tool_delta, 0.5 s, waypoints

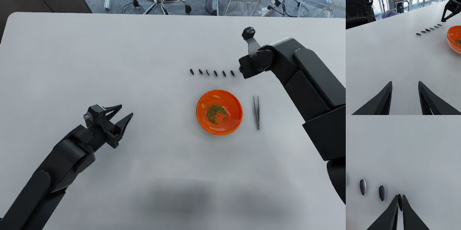R 249 528 282, -11 96 25, 92 0 40, 6. L -143 452 105, 52 47 72, 81 0 -59, 39. Camera 552, 0 98 21, 100 0 0

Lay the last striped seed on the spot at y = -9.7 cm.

R497497504500499499499 L500500500500500500501
